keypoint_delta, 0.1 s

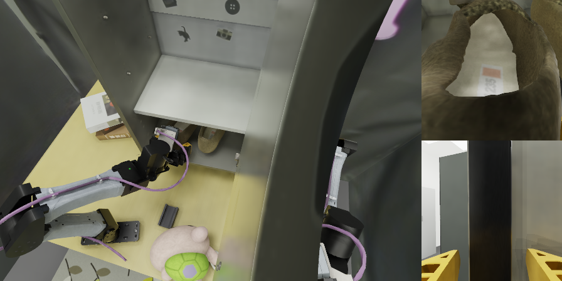R 55 405 -1, -90 -42 -10, -10 -1 99, 49. L -130 717 413, 30 45 84, 94 1 -34, 81. Camera 889, 0 86 50, 100 0 0

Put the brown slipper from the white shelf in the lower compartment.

R500500500500500496499500505 L502503511458486523534487491
